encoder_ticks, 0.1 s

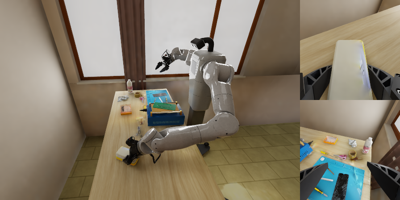R joints 12 56 -5 -129 55 31 49, 262 -411 264, 76 32 -56, 40 -91 3, 89. L joints 79 -37 -77 -77 -29 34 -36, 509 384 13, 59 -30 -75, -44 -90 1, 67. Camera 392 889 663, -3 -87 -49, -100 3 0
2185,2680,1986,586,2669,2398,2610,89,2949,1622,1170,1169,1723,2436,1643,67

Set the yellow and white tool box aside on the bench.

2185,2680,1986,586,2669,2398,2610,49,2951,1620,1169,1167,1722,2431,1647,90
